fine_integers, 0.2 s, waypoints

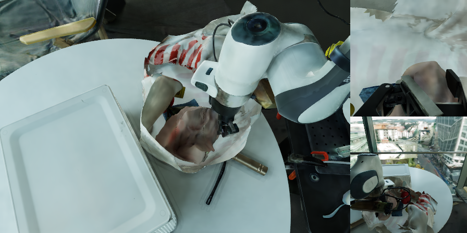R 421 57 35, 1 0 -100, -34 94 0, 53. Camera 518 345 621, 4 -46 -89, -100 -9 0
42056,5657,3517,-5348,30906,-42,5260

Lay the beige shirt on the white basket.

41458,5448,4558,-5350,30968,41,1314
